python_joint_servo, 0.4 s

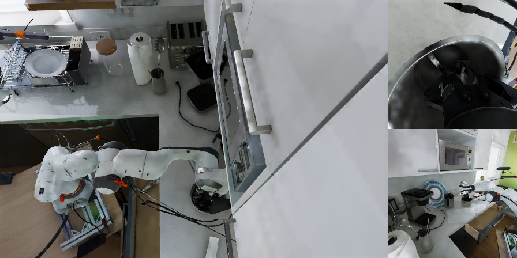R joints -32 52 -6 -52 -4 83 -115, 531 -424 31, -39 8 -92, -90 20 40, 42. Camera 358 -620 1315, 25 39 -89, 85 -52 1
arm.servo_j([-0.557, 0.904, -0.109, -0.907, -0.070, 1.456, -2.007])
arm.gripper.move(0.042)

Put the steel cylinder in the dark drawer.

arm.gripper.move(0.000)
